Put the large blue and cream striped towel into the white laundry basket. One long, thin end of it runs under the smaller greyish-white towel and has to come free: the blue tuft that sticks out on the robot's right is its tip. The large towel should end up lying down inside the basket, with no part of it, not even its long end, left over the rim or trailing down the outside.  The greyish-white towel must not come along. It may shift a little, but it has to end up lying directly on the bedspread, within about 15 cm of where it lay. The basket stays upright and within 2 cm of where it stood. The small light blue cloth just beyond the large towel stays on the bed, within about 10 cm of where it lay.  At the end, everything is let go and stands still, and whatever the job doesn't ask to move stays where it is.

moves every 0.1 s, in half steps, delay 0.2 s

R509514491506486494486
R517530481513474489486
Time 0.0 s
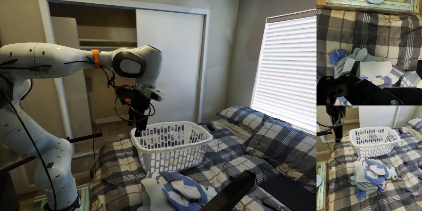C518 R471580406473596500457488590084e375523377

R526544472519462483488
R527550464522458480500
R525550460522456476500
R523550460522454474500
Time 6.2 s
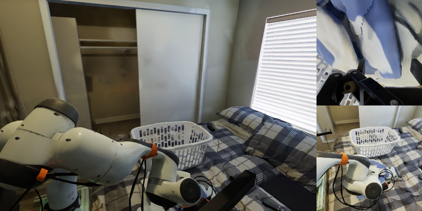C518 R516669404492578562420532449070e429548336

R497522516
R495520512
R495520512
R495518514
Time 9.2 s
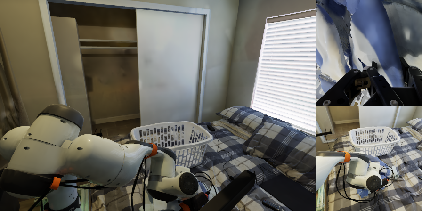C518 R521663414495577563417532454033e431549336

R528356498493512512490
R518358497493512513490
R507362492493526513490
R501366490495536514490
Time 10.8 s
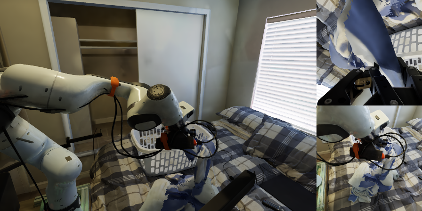C518 R528594412537580548409521535028e389527355

R496468504502556504490
R496466504502556504490
R496468506502556504490
R498470506502556504490
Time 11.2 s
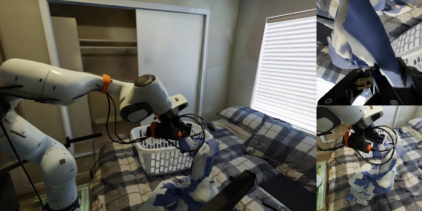C518 R527587413548580536422520560027e382525362

R502472506502556502490
R505474508502556502490
R509472511502556502490
R515468515502556504490
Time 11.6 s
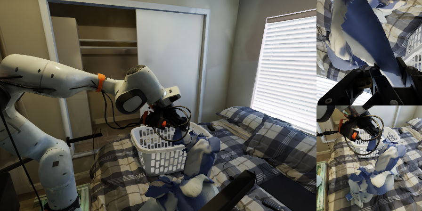C518 R526580415556580522442519580027e376524371

R529450536500556504490
R544434556498558506490
R562428579495558508490
R579428594495558508490
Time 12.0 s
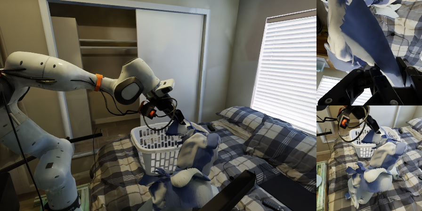C518 R526572420562579506467518593026e375523380

R591430599495558508490
R598430602497558508490
R590418587498548506490
R581408572498536504490
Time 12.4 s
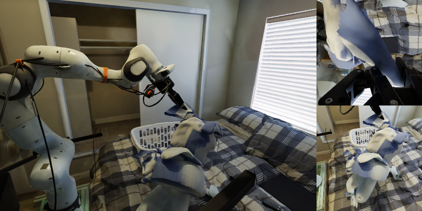C518 R532559435561578487495521598026e384521391

R559396545496520502490
R540388525494508502490
R523384514492500499490
R513384509490494499490
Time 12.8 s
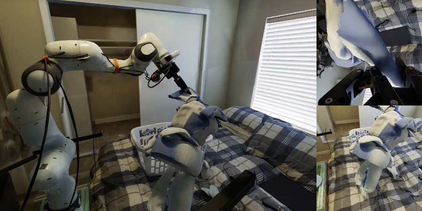C518 R538543445562575478508521597026e397520396

R507386511486490499490
R507388511486488501490
R513428507488490503490
R522468504489492507490
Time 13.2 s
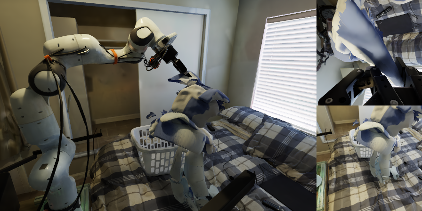C518 R536523447567570477509523597026e400520398

R528502498491494511490
R529520494491496513490
R526526496491496513490
R522524496491496513490
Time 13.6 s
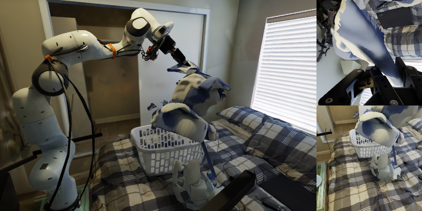C518 R535516448569568478508524597025e402521398

R520520500493496512490
R516512501497496508490
R508504503
hold
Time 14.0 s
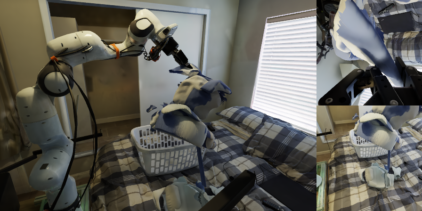C518 R538519447566571476505527596025e405521399

R496500500
R494500498
R496500498
R496502496
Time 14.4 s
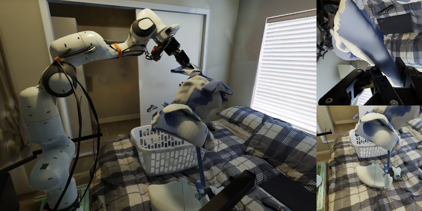C518 R539519448566572477504528596025e407521400

R496502496
R496502498
R496502500
R494502500
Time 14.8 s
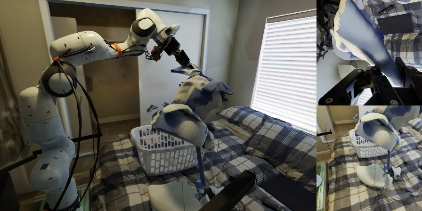C518 R539518447566572476504528596025e406521399

R494502500
R475478506498484496490
R457454513494468494490
R440432517493454491490
R431420517493450489490
R429420517491448487490
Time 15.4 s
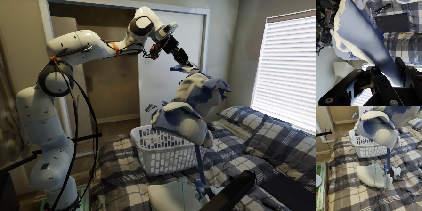C518 R535513450569571483493530595025e402521398

R432424519491446487490
R436428521491444487490
R440430521491444487490
R442430524493444487490
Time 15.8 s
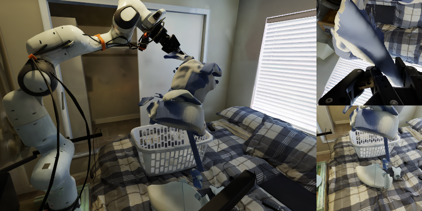C518 R523500452574567500469534589025e391520393

R444428526493444487490
R444426530493444487490
R445422532493444485490
R445418536493444485490
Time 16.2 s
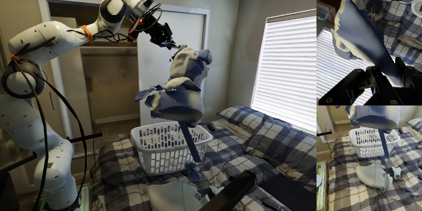C518 R513489454575564518448540575025e385520388

R447414538493444485490
R447418542493444487490
R446424546493444489490
R445434558493452491490
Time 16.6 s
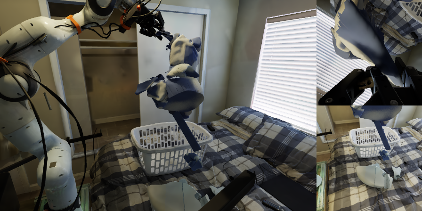C518 R503478457571560536432547557025e383521384

R444442570495458492490
R454452573494466494490
R459464583496472496490
R461474589498478496490
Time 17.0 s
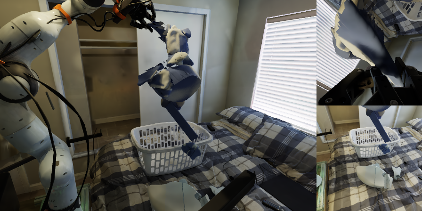C518 R492470463564559549423551539025e385521383

R458478599498480496490
R469482584498484496490
R467484584498484498490
R467484584500486498490
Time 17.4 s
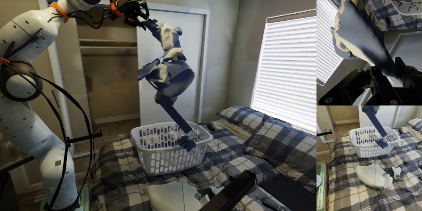C518 R484468473560559554421553530025e386520384

R461484593500484498490
R470486580500488498490
R468488582500488498490
R467490584500488498490
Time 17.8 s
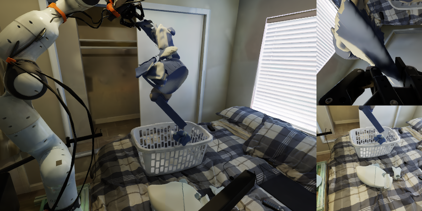C518 R476468483556559558419554522025e387520386

R461490593500486498490
R472490578500490498490
R478506579502500502490
R484522577504510504490
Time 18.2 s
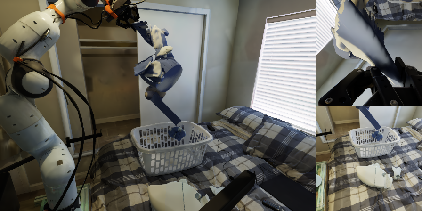C518 R469468493551560562418555515025e388520389

R488528573504514504490
R497546570505524508490
R505560563509534511490
R514556553509534509490
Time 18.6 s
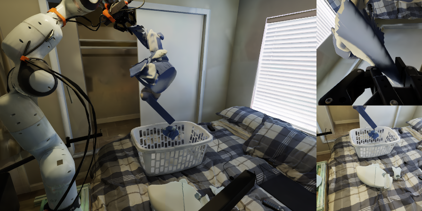C518 R464473501551562560416552517025e389520391

R516564551509538509490
R519570546509542511490
R519564540509540509490
R519568542509540509490
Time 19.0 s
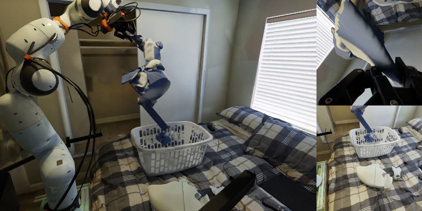C518 R463484507555565552416545532025e387520392

R519572544511542509490
R519566542511538509490
R519570546511540509490
R520572548511540509490
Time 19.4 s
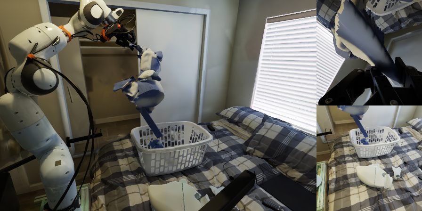C518 R463496512558569543421538547025e386520394

R521566544509538509490
R521570544509540511490
R521574544509542513490
R519568538507540511490
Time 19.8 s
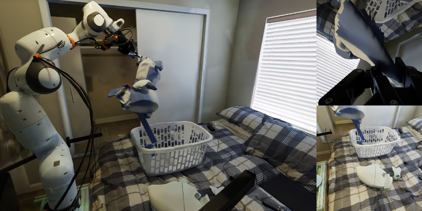C518 R463507517561571535428532561025e387521397

R521572540507540513490
R525572542509542515490
R525558536509538513490
R543552541512528507490
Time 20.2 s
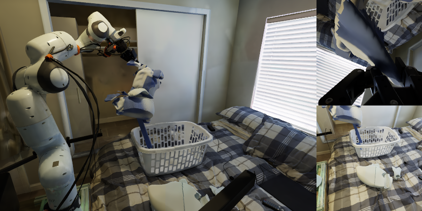C518 R464520522561575525438526574025e391521402

R559548545512520503490
R569556547512516501490
R578560554514510499490
R582560556514506495490
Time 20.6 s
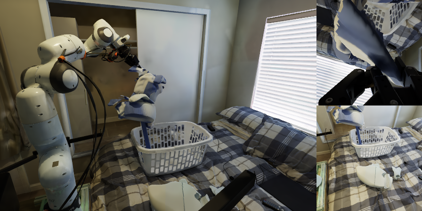C518 R470527526563575521446523581025e397522406

R584558555513504493490
R565544541510504495490
R563546539510504495490
R565548539513504493490
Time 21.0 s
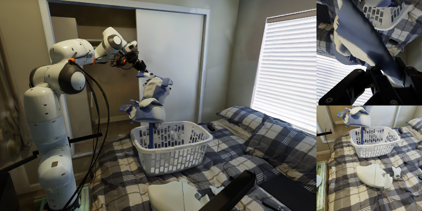C518 R481535533564573523447520583024e402523409

R575552542513504491490
R565540537513504491490
R565544537513504491490
R565546539513504491490
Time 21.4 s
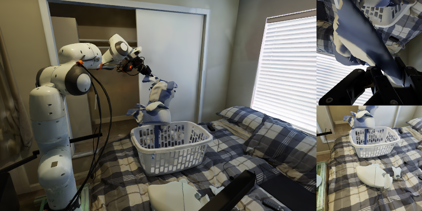C518 R489543538566571525448519583024e407524411

R569552541513504489490
R557544537513504491490
R555550538513504493490
R553554538513502491490
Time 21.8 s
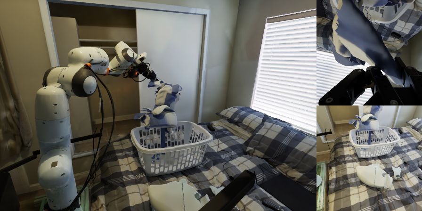C518 R498551542569568526450518585024e412525413

R557560543515502491490
R545550538513502493490
R539560537512502495490
R531570539512504497490
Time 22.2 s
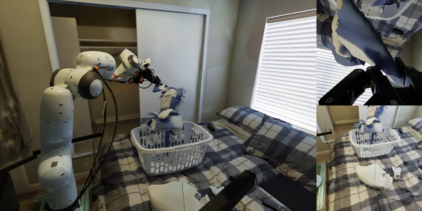C518 R505559546571564528451517585024e417528416

R529582540512504497490
R521572536510502499490
R513578533510502501490
R507582533512502503490
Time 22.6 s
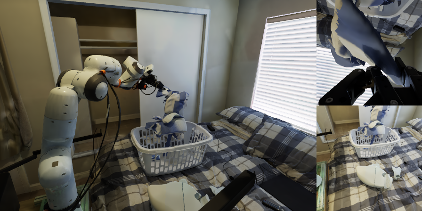C518 R510569549573562529452516586024e421530418

R504590532512502501490
R502574530512502501490
R500576528510502501490
R498580528512502501490
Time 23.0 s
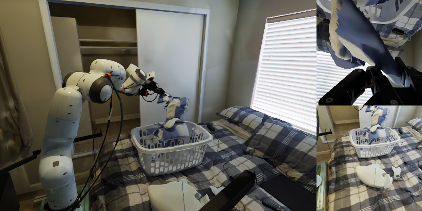C518 R511581552572562530453513587024e424533421

R496584528512502501490
R494574524512500503490
R492570519510500503490
R491562517510500503490
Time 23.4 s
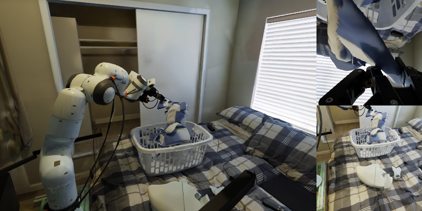C518 R512592554572562531453511588024e427535423

R489556515510502503490
R487550515508502503490
R487544513508502503490
R487536513508500503490
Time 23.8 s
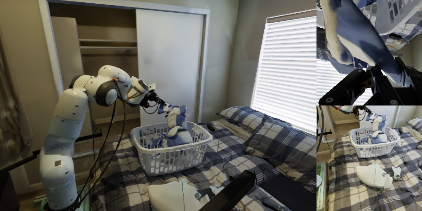C518 R511600555572562532453510588024e428536425

R489532513508500503490
R489532511508500503490
R491534511508500503490
R491538513508500503490
